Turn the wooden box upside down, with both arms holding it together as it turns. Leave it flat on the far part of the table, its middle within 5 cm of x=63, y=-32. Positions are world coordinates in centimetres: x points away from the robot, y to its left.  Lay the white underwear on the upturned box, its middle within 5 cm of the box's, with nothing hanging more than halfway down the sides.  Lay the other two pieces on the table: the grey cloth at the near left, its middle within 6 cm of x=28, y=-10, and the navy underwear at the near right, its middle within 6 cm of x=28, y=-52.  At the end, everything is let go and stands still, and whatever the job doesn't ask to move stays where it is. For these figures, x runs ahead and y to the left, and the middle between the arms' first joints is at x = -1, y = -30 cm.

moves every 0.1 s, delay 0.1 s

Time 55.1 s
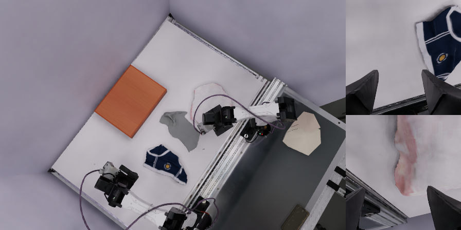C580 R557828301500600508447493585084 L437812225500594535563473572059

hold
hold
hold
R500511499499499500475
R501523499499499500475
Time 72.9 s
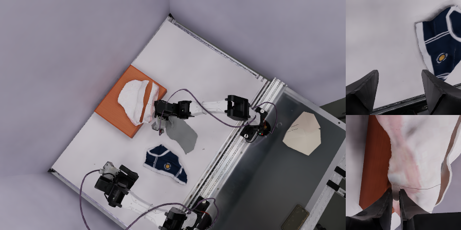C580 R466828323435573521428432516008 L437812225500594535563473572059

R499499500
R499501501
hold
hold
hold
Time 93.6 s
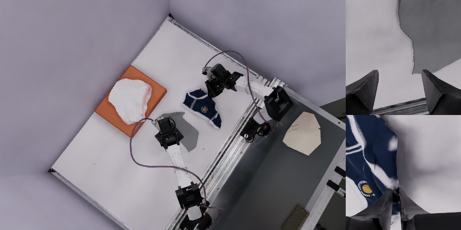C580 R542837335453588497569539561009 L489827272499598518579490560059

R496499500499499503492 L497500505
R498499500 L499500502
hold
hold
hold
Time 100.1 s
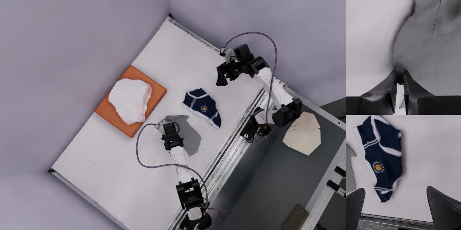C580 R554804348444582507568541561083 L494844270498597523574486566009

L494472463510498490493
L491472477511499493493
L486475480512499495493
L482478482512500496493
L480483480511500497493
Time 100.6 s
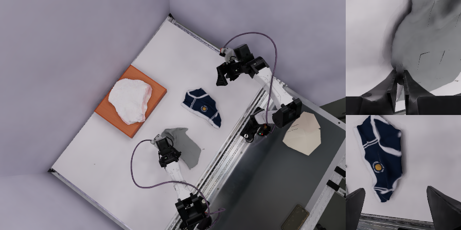C580 R554804348444582507568541561083 L492841253508597524567477570009

L475484477511498497493
L475483477512498498493
L476483480512498499493
L475483478512497500493
L474484478513497500493
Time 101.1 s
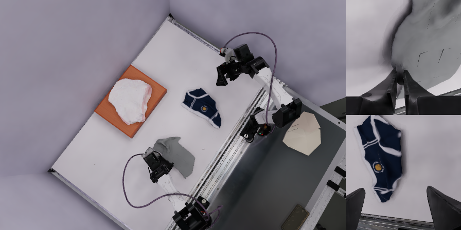C580 R554804348444582507568541561083 L483841239511595528560471575009

L476485479512497500493
L476485480512496501493
L479485484512497502493
L481485486512497503493
L482485489511498503493
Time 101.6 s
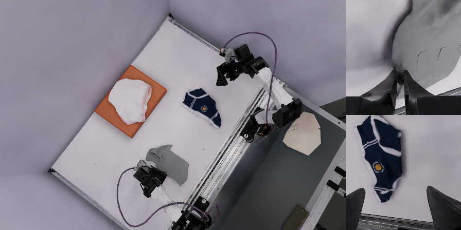C580 R554804348444582507568541561083 L475841228511593534551465579009

L485485495511499504493
L487485498510500504493
L489485500509500504493
L488485500509500504493
L488485500509500504493
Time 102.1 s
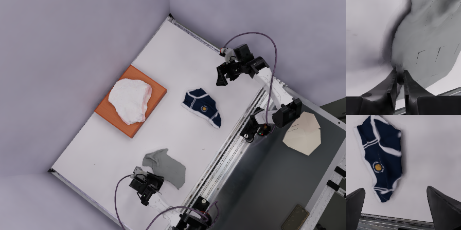C580 R554804348444582507568541561083 L471841222510592538547462580009

L489486500509500504493
L489486500509500504493
L490485501508500504493
L490485504508500504493
L492485506508501504493
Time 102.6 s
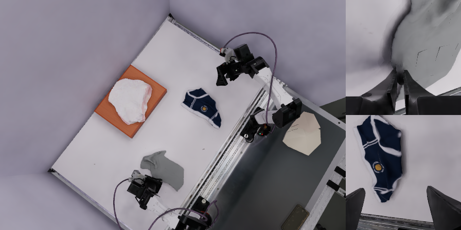C580 R554804348444582507568541561083 L469841219509591540544460580009

L493485507507501504493
L493485507507501504493
L493485507507501504493
L493485507507501504493
L494486506506501504493
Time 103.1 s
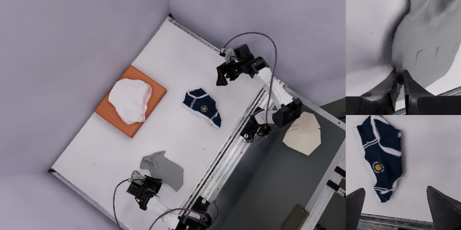C580 R554804348444582507568541561083 L469841220509591541545459580009

L494489506505501504493
L495493504503501502493
L496497503
L496498502
L496499502
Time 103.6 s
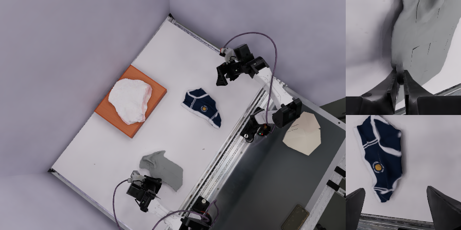C580 R554804348444582507568541561083 L469838221508589546546456577009

L496499502
L496499501
L498501501
hold
L501503499
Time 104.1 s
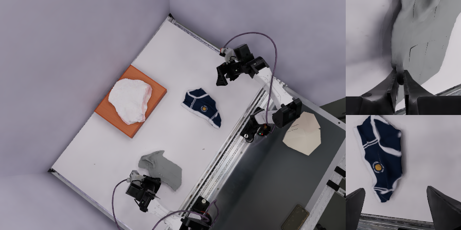C580 R554804348444582507568541561083 L468837221507588546547456577009

L501503499
L501502499
L501502499
hold
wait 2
L500490496499500500540
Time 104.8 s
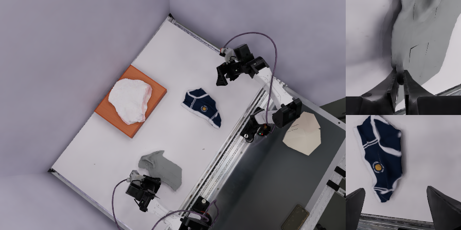C580 R554804348444582507568541561083 L468837221507588546547456577009

L500480493499500500540
L500467489499500500540
L500458485500500501539
L500450479501499502535
L500447474501499502521
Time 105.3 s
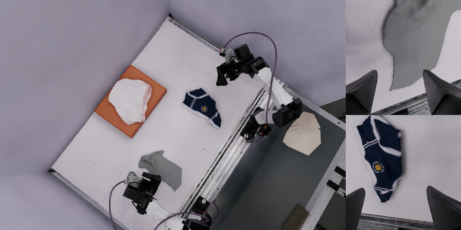C580 R554804348444582507568541561083 L465830219505588546547457577072

L496446469503498503500
L494446465504498503500
L496451467504499503500
L498456471503500504500
L506471484503502501500
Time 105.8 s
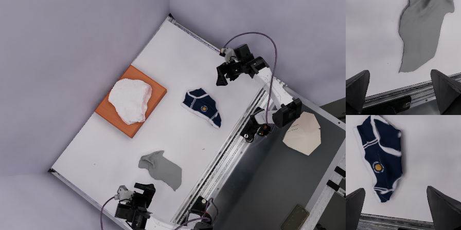C580 R554804348444582507568541561083 L456811208494587550545458579083

L512483493502503500500
L514491499502503498500
L513493501501503498500
L511493501
L509493501
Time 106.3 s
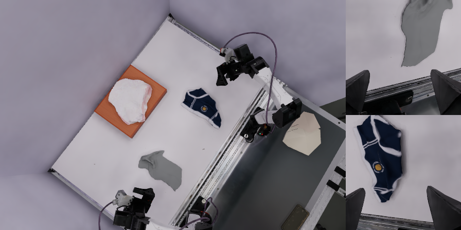C580 R554804348444582507568541561083 L456807204494586550546458578083

L507493501
L504493501
L502496501
hold
hold
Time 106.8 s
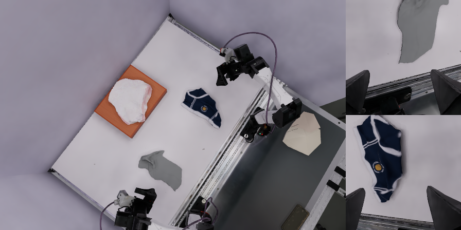C580 R554804348444582507568541561083 L458805205495586551547457577083

hold
hold
hold
hold
hold
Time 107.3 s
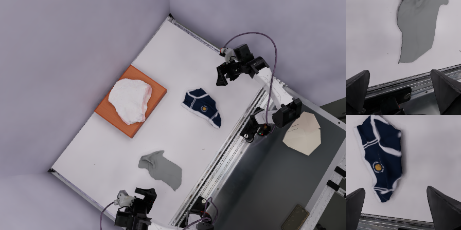C580 R554804348444582507568541561083 L458804205495586551547457577083

hold
hold
hold
hold
hold
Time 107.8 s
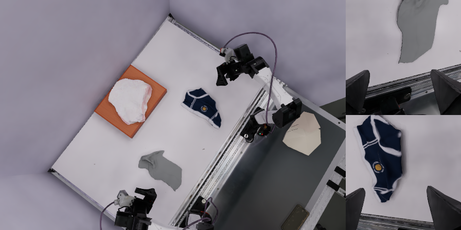C580 R554804348444582507568541561083 L458804205495586551547457577083

hold
hold
hold
hold
hold
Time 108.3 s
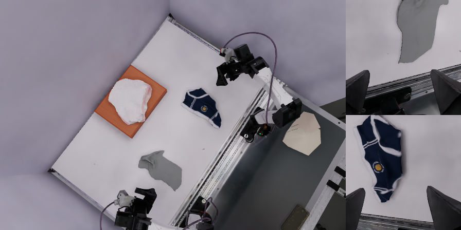C580 R554804348444582507568541561083 L458804205495586551547457577083

done
